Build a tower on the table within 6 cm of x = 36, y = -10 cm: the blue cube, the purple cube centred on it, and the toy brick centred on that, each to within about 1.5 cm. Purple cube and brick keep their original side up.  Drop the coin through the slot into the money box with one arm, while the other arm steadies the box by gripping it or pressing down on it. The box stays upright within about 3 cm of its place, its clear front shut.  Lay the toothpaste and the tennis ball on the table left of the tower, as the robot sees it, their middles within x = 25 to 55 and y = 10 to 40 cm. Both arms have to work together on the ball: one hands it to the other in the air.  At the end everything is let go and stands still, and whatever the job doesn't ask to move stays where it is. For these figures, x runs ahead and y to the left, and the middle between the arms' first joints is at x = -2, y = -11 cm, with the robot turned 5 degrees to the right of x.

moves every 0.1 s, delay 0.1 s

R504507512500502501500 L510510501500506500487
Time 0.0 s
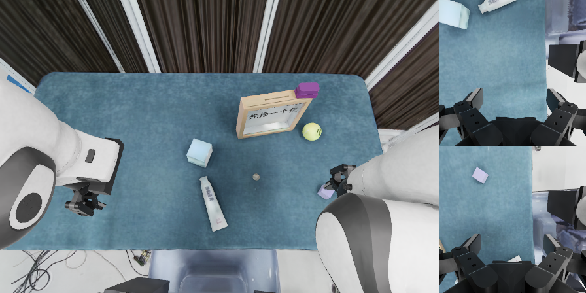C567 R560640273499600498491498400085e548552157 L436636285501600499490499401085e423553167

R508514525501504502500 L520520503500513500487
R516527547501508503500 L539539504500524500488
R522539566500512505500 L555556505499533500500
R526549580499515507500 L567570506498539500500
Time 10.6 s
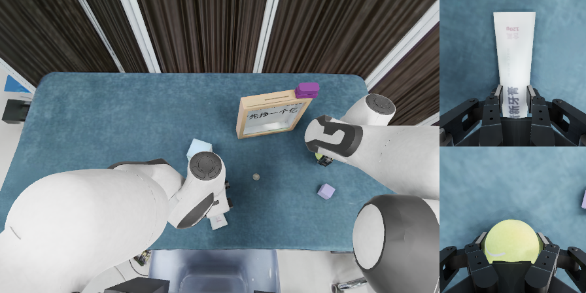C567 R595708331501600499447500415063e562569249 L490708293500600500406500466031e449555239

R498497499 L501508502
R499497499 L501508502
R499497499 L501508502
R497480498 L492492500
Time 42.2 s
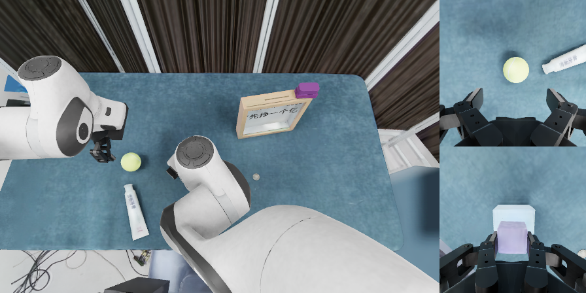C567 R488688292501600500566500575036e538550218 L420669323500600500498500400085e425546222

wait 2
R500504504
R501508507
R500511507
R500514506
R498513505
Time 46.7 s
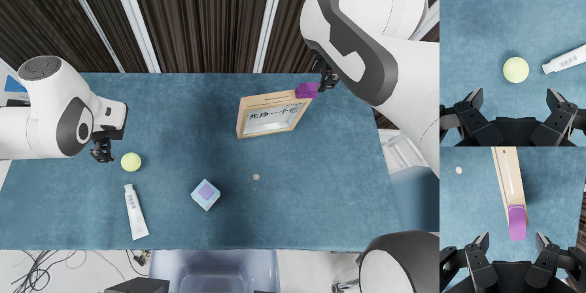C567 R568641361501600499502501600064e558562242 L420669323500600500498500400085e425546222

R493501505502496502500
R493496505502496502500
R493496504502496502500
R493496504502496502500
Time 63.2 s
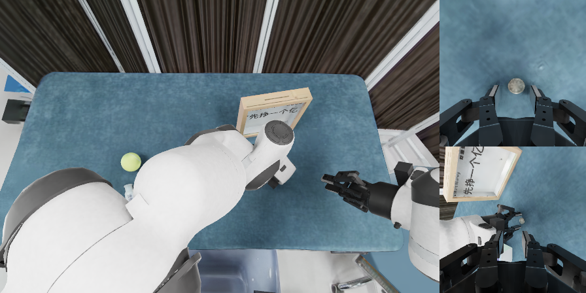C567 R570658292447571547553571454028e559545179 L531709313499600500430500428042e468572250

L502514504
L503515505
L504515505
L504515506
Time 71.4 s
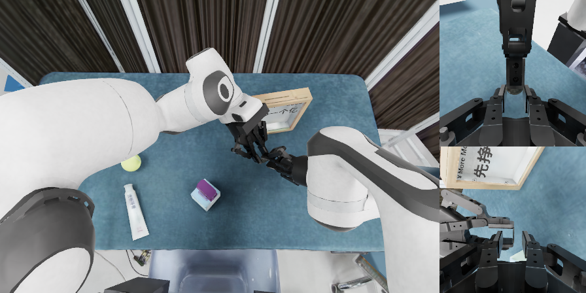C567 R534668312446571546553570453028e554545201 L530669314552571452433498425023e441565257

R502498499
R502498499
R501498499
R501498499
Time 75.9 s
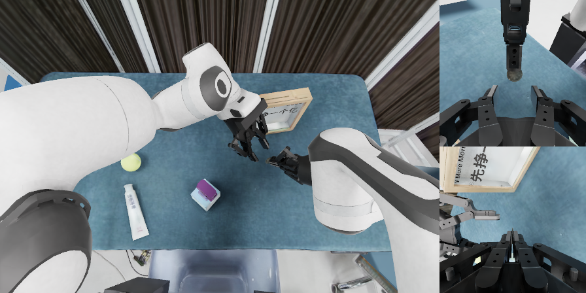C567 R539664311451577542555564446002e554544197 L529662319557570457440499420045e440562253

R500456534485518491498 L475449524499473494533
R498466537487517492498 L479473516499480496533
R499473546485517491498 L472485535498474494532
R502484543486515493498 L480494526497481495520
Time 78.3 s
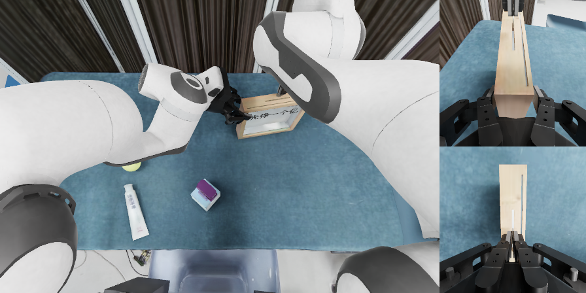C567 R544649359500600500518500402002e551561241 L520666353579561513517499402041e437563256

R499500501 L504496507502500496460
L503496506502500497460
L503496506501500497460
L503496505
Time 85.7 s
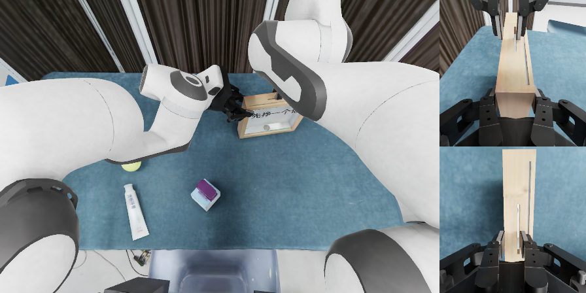C567 R543655361500600500516500401022e550564244 L522665355581557514518499402045e437564257

R500498498 L497499500500500501534
L497500500500500501527
L498503498500500501515
L499505498
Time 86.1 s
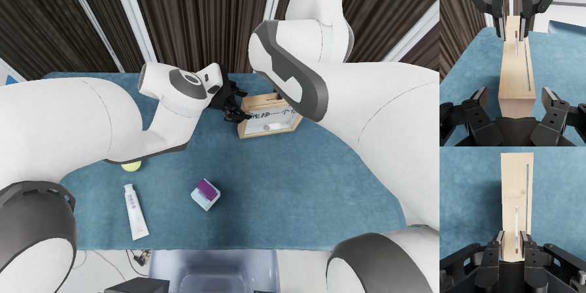C567 R543654360500600500516500401022e550563244 L521663356581557515518500402075e437564256

L500506498
L500504500
L501503501
L501502502
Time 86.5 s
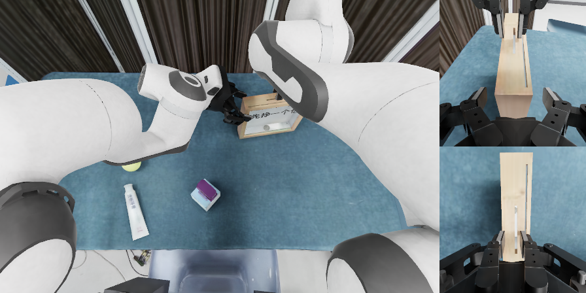C567 R543654360500600500516500401022e550563243 L521664355580558514518500402075e437563256

L501501502
L501501502
L501501502
R500488501 L491493500
R500476500 L481485499
R502463494 L469474496
R502452489 L460464491
R503454484 L460462487
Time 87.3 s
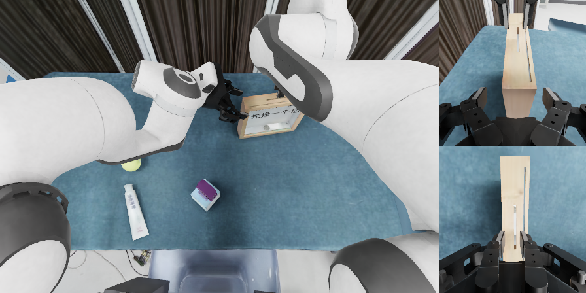C567 R544645359500600500516500401022e550561240 L513659356580558515518501402075e434561252

R504460482 L463464485
R503472483 L473472485
R503483485 L482480486
R502494489 L491488488
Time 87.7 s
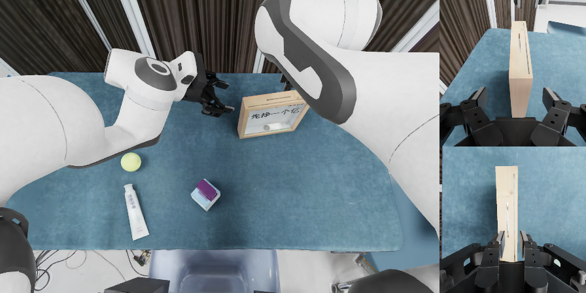C567 R544636355501600501515501401022e551557236 L505652355580558516518502402075e432557247

R501499492 L497494490
R501501495 L499497492
R501501496 L500497493
R501500497 L500497494
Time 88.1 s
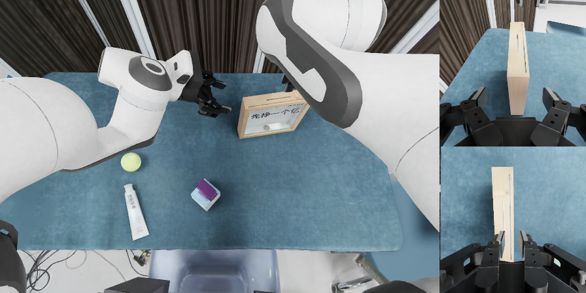C567 R545636354501600500515500401022e551557234 L504651353580558515518501402075e432555245

R501500498 L500496495
R500499498 L499496496
R500499498 L499497498
R499499498 L499499499
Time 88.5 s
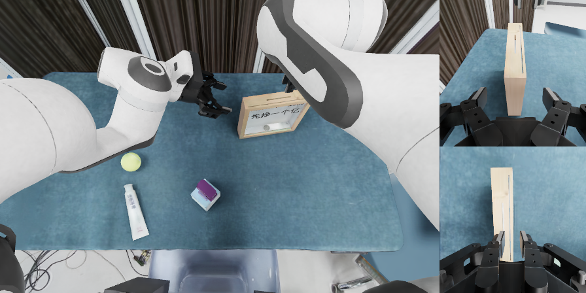C567 R545636354501600500515500401022e551556234 L504650352580558515518500402075e432555244

R498499498
R498500499
R498500500
R498500500
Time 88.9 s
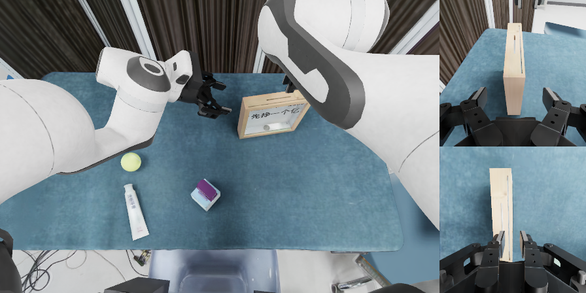C567 R545636353501600500515500401022e551556234 L504650352580558515518500402075e432555244

hold
hold
hold
hold
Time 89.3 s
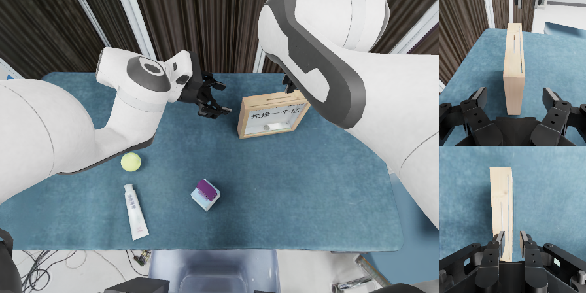C567 R545636353500600500516500401022e551556234 L504650352580558515518500402075e432555244

hold
hold
hold
hold
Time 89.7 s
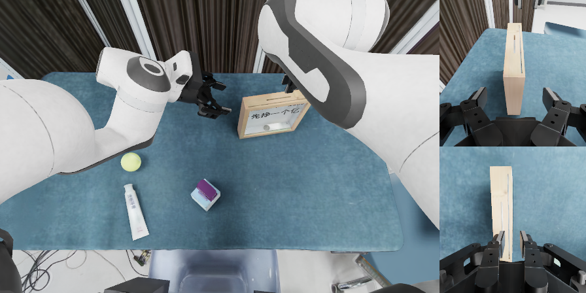C567 R545636353500600500516500401022e551556234 L504650352580558515518500402075e432555244

hold
hold
hold
hold
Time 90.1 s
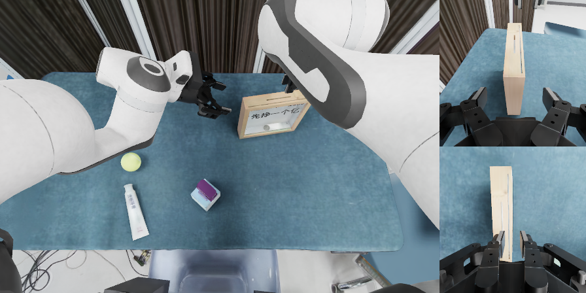C567 R545636353500600500516500401022e551556234 L504650352580558515518500402075e432555244

hold
hold
hold
hold
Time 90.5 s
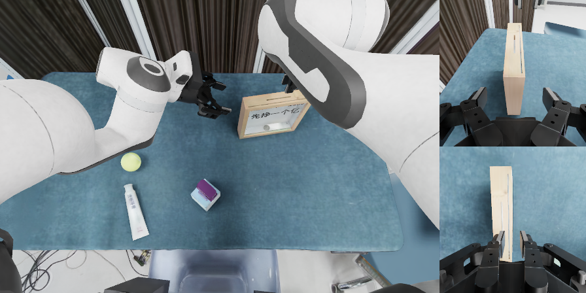C567 R545636353500600500516500401022e551556234 L504650352580558515518500402075e432555244

done
